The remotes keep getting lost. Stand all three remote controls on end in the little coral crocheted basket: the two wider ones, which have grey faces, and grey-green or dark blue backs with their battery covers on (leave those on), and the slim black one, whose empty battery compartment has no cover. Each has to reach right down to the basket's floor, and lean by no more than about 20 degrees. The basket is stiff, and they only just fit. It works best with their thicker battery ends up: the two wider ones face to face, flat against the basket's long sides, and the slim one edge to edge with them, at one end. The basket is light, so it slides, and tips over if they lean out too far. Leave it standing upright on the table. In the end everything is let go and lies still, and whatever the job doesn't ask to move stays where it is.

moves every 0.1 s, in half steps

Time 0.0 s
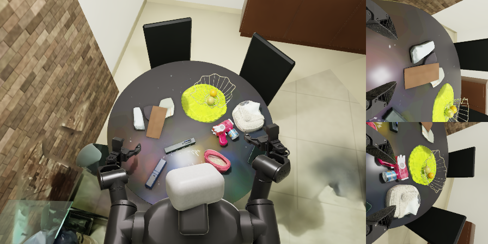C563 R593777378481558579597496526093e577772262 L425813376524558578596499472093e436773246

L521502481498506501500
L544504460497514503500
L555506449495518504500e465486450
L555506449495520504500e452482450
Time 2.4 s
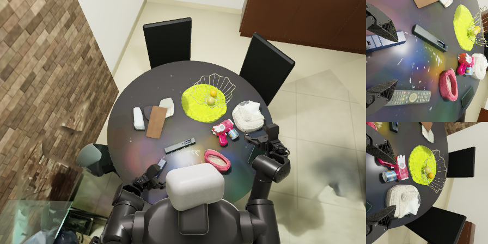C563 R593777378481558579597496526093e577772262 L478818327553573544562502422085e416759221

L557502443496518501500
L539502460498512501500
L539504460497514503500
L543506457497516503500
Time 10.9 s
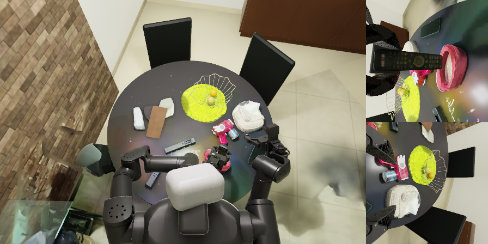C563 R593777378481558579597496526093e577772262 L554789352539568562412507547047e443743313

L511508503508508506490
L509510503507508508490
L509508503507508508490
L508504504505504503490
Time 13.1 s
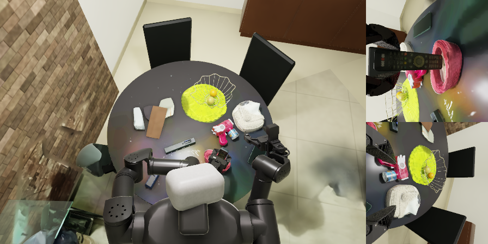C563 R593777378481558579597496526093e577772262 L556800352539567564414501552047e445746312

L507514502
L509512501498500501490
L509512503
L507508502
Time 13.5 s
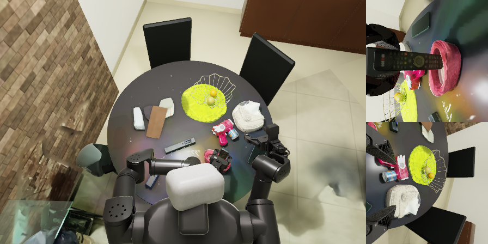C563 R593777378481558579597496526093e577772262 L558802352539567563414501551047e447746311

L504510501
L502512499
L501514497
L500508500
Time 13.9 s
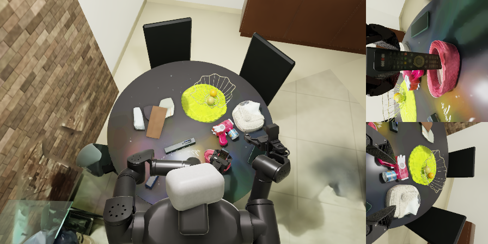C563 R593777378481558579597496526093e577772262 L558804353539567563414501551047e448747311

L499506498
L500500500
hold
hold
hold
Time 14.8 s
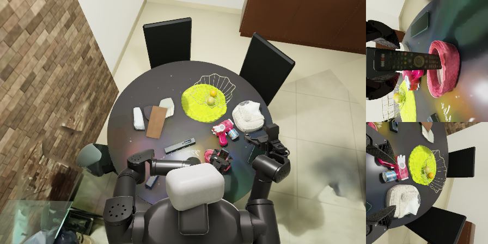C563 R593777378481558579597496526093e577772262 L558804352539567563414501552058e448747311

L500500500500500500506
hold
hold
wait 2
L491496484
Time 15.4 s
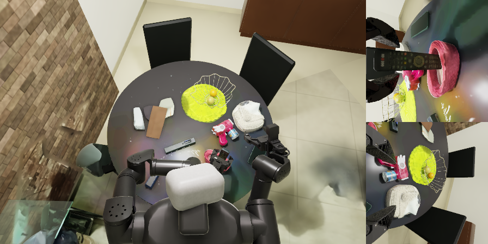C563 R593777378481558579597496526093e577772262 L558804352539567563414501551061e447747311

L482490470
L467490456498496494500
L456488449495490491500
L446500463487482487500
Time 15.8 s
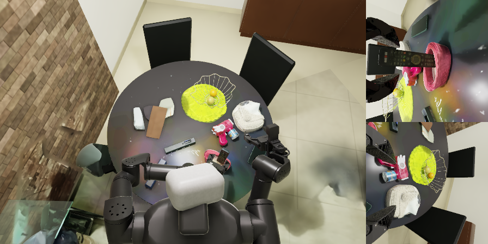C563 R593777378481558579597496526093e577772262 L551801344538567564412506547061e440750307

L444504484483476480500
L437510501481472479500
L438512503481472479500
L441512505481472479500
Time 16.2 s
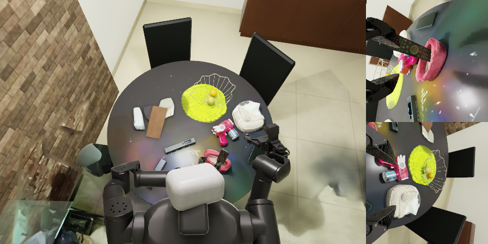C563 R593777378481558579597496526093e577772262 L539803344536570562407525527061e429754300

L442512502481472479500
L442510504481472481500
L442512502481472481500
L442510502483470480500
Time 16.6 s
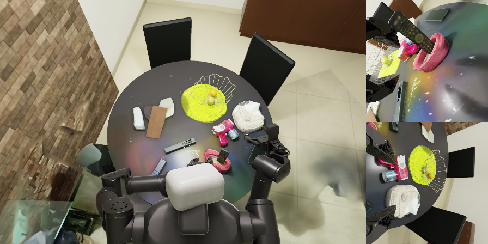C563 R593777378481558579597496526093e577772262 L528805345534573560409541503061e420757291

L441512500483470480500
L445512499482472478500
L442512498481470481500
L442510496481470481500
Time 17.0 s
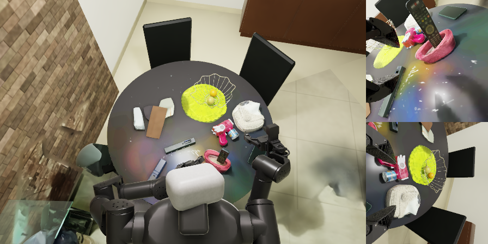C563 R593777378481558579597496526093e577772262 L517807345533575557418553478061e413758282

L446508495483470480500
L446510495484470482500
L447510492484470482500
L447508492485470480500
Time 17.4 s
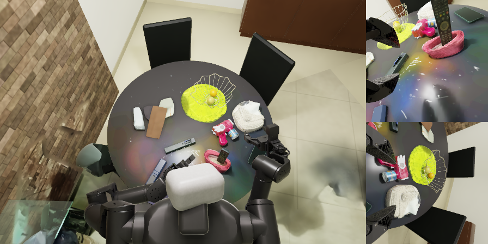C563 R593777378481558579597496526093e577772262 L506809344532577555433559455061e408758274

L448508490485470480500
L448510488484470482514
L450508489484470482514
L450508489486468482510
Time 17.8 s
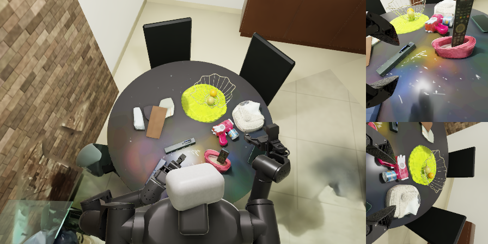C563 R593777378481558579597496526093e577772262 L496811342531579553454561435072e404758266

L450506489486468482500
L453508484484470482500
L452506488486468482500
L453508486486468483500
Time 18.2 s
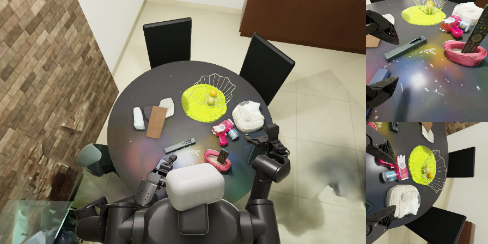C563 R593777378481558579597496526093e577772262 L487813339530581551479557421074e402757259

L453508486486468483500
L457506485486468483500
L455506485486468483500
L458508482487468481500
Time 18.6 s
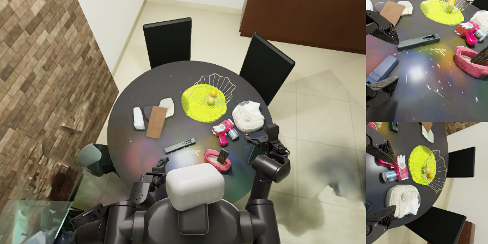C563 R593777378481558579597496526093e577772262 L478815335529583549505549413074e401757251

L459506484488466483500
L460508481486466483500
L462506481488468483500
L460508479488466483500
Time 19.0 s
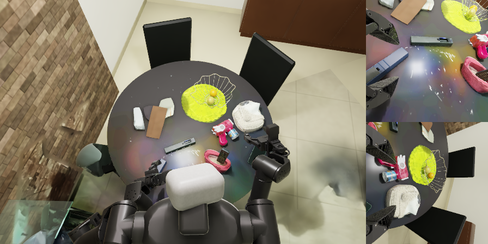C563 R593777378481558579597496526093e577772262 L471817331528584547531539413074e403757240

L460508479488466483500
L462508479488466483500
L460510479489464485500
L461512477488464483500
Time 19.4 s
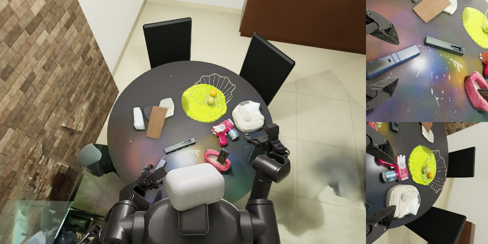C563 R593777378481558579597496526093e577772262 L463819327527585546556526421074e409758228

L463512476488464483500
L462512479491464484500
L466512480491468484500
L476508485494480489500
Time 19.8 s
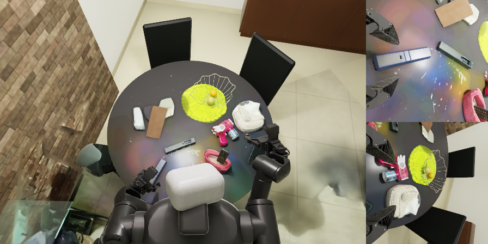C563 R593777378481558579597496526093e577772262 L457822322526585546574513434074e419758218

L478508490496482493500
L481510487493480492500
L481510487493482492500
L484508490496486493500
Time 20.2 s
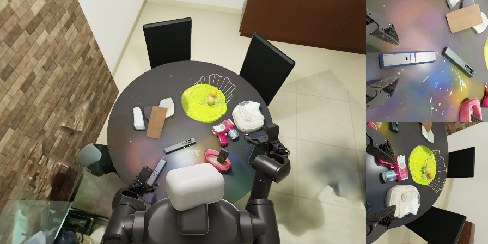C563 R593777378481558579597496526093e577772262 L454823320526585546582506443074e424758214

L489506493499492496500
L492508494499492496500
L492512494496490495500
L492514494496490495500
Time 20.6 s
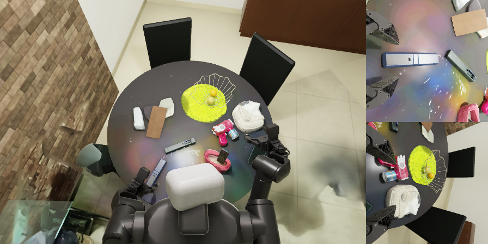C563 R593777378481558579597496526093e577772262 L453825319526585546586502448074e428759212

L490512495496490495500
L493508498497494497500
L497502499
hold
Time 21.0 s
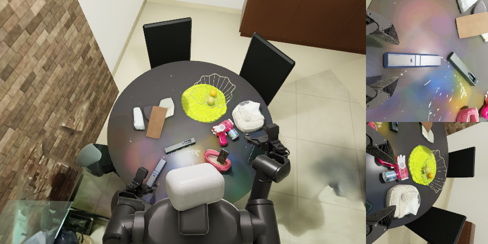C563 R593777378481558579597496526093e577772262 L452826319526585546587500451074e430759212

hold
hold
L505520509
L507536516500498500500
L506530513
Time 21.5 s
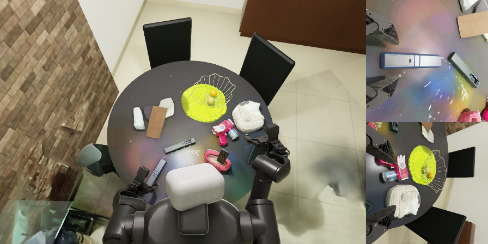C563 R593777378481558579597496526093e577772262 L452830321525585546588500452074e431760213

L504524507500498500494
L502526506502500499494e489500506
L503528501500500500495e483498506
L494524500
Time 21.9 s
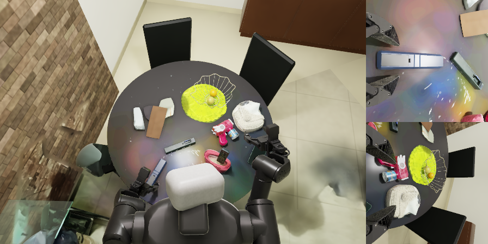C563 R593777378481558579597496526093e577772262 L453835322525585547588500452069e430761214

L501516502
L501514502
L501514502
L500516500e485498505
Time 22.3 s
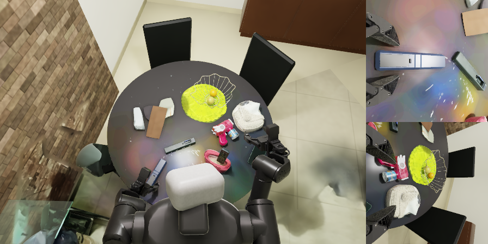C563 R593777378481558579597496526093e577772262 L453838322525585547588500452068e430761215

L500516500e481498506
L496510501500500500460
L498504501500500500460
L498500501500500500460
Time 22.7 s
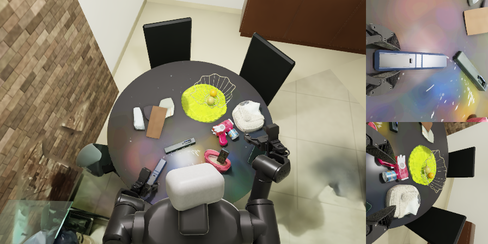C563 R593777378481558579597496526093e577772262 L454840322526585546588499452047e428761215

L498500501500500500460
L498500501500500500460
L498500501501500502460
hold
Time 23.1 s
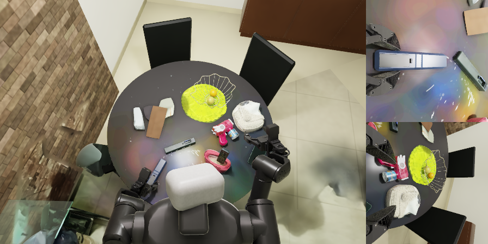C563 R593777378481558579597496526093e578772262 L453840322525585547588500453047e428761216

hold
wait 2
R482510502497492497500 L501476504501506504490
R464520505496482493500 L505450509505512509490
R447530507492472488500 L518438524514524512490
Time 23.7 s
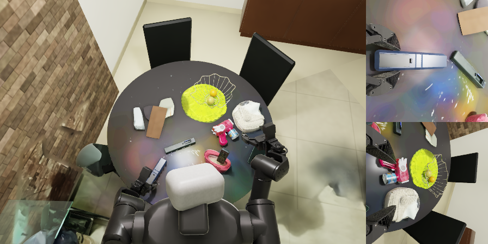C563 R588779379477560576594493534093e580771262 L453834323524585547585506447047e424760217

R437534508487468487500e559484506 L526442527518532515490
R459520505491480492500e548486505 L517470513509520510490
R465516507492478490500 L520476515509520510490
R447524511490470489500 L524472522513526515490
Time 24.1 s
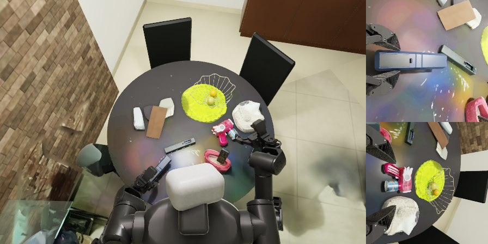C563 R578784380468568566585490551093e589768264 L457827327524583550574518435047e415758220

R437530512489466487500 L530464528518532517490
R435532513489464485500 L532468527516532518490
R437534512489464485500 L531472524516532518490
R439534512491466486500 L531472526518532515490
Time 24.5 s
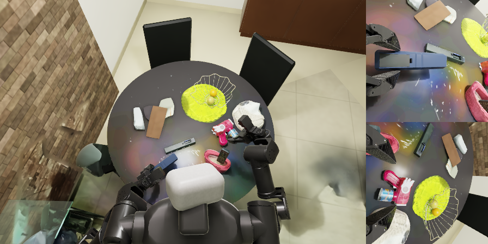C563 R565791382460576552568486572093e595764272 L462821333525579555554536424047e406756229

R462522506494480494500 L521486512509520510490
R462524506494480494500 L519488513510518511490
R451532510492470490500 L525482519513524515490
R460524507493478492500 L521486514509520510490
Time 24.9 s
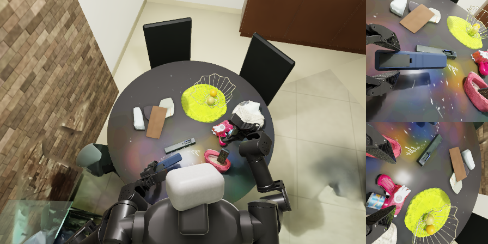C563 R556796383457580541554487583093e596761279 L466817337527577558539546420047e401754235

R465524509495480491482 L521486514510520511490
R451534510494472489482 L527484519514524517490
R462528506493478492486 L525486513510518511490
R460526507493478492494 L526488510510520511490
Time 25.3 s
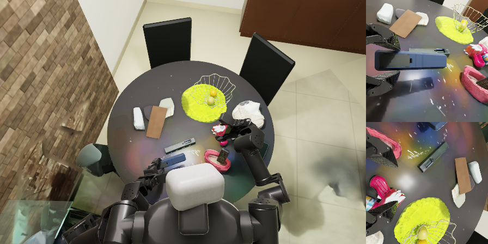C563 R548802385456585530539488591075e595759286 L470814340528575560523556420047e398753242

R448532509492470490500 L528482516513526515490
R459524505496478493500 L523486512510518511490
R462524506496478493500 L525486513511518513490
R449534506492470490500 L537482515514526517490
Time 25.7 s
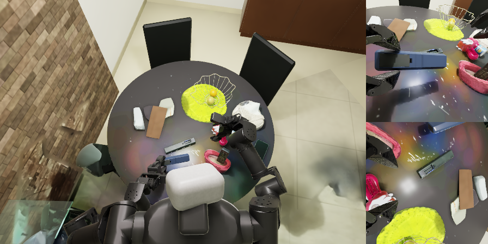C563 R539809385457588518520490597075e592756293 L475810343530572563504565424047e397753248

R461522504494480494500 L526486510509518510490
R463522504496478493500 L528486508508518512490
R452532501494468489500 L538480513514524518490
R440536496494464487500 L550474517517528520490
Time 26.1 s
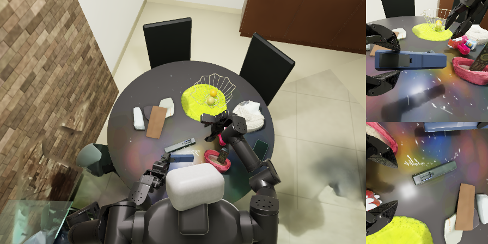C563 R529815385460592506499493600075e585752302 L482806346531570564485571431047e397753254

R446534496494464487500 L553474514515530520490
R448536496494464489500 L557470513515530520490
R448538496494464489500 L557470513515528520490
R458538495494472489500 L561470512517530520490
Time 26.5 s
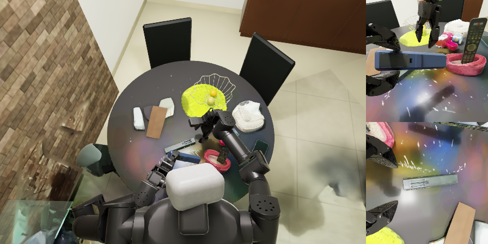C563 R518823384468594492473498596075e574747311 L493800348534568565460573445047e400755263

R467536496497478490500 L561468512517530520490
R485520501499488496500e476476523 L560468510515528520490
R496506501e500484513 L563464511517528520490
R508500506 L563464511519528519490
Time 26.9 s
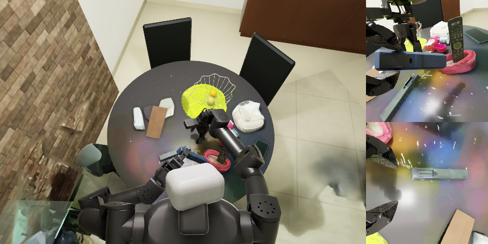C563 R515826383470595489465500594075e569743315 L505794350538565565439571465047e404756271

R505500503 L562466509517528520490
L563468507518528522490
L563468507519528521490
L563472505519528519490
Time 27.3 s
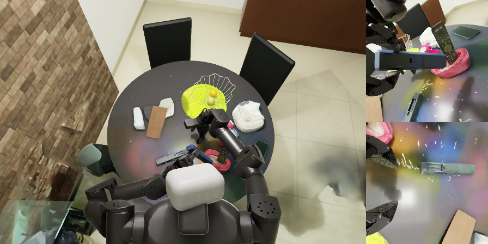C563 R515826384471595489465500594075e569743315 L517788351541563566423563488047e409756281

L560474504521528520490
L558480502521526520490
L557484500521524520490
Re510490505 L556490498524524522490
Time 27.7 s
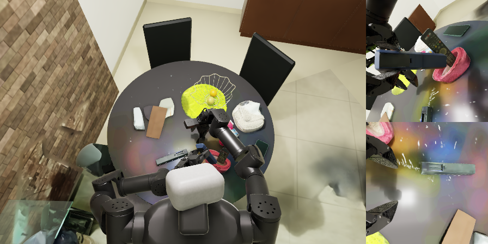C563 R515826384470595489466500594075e569742315 L528785352544559568414550512047e415755289

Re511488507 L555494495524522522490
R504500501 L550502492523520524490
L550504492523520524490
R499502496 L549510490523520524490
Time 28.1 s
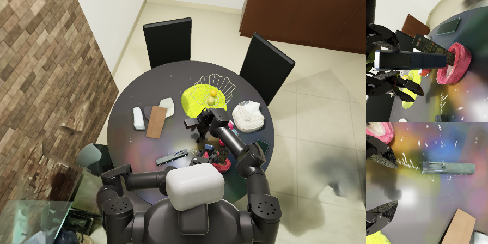C563 R515826384471595489465500594075e570741316 L538785350544555571410530532047e423755296

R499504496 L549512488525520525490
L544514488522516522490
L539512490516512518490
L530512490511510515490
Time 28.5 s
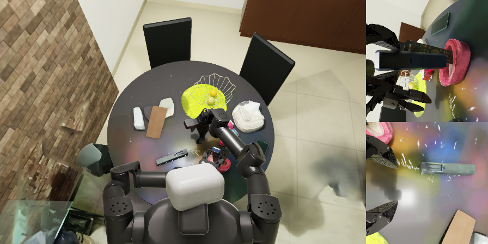C563 R515826383471595489465500594075e570741316 L545788348543552574411511544047e431755300

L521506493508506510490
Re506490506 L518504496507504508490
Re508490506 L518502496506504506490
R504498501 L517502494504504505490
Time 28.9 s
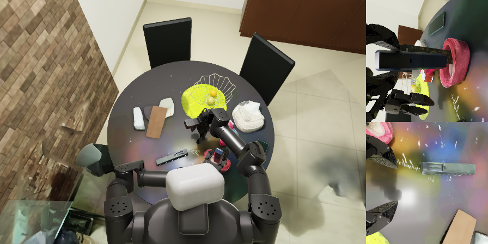C563 R516826384471595489465500594075e571740316 L549789348543551575412504547047e435754302

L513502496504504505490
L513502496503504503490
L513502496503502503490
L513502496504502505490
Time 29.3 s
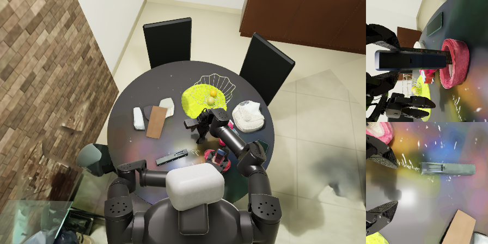C563 R515826383471595489465500594075e571740316 L551790347542550575413500549047e437754302

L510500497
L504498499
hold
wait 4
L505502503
